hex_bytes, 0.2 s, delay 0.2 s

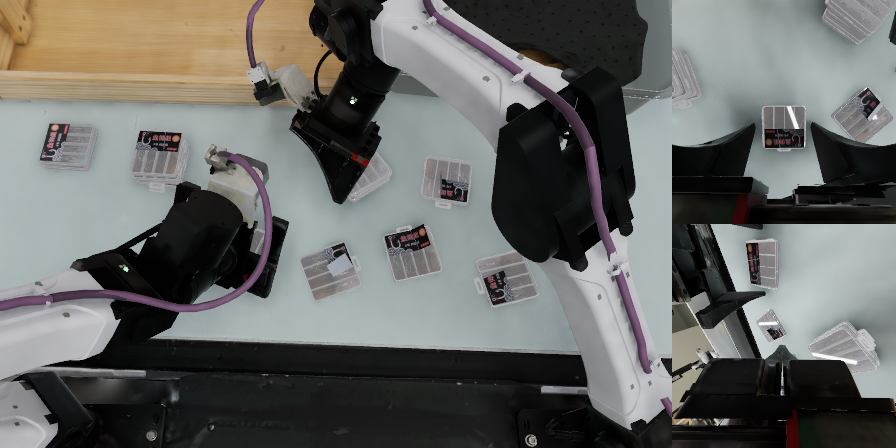R -5 634 291, -44 79 -43, 25 57 79, 0. L -130 688 237, 26 72 64, 92 0 -38, 87. Camera 708, -1 93 36, 100 1 0

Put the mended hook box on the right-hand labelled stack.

800800800800800800FFF8237FD7EB800800800663
